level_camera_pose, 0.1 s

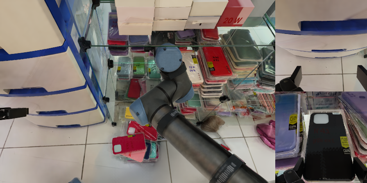R 102 524 540, 5 61 79, 100 0 -6, 80. L -415 490 201, 0 88 47, 100 -2 4, 88. Camera 916, 0 87 50, 100 0 0
R525631385505561579600500494080 L396622300500588547600498504088

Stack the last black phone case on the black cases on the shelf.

R526633389505561579600500494071
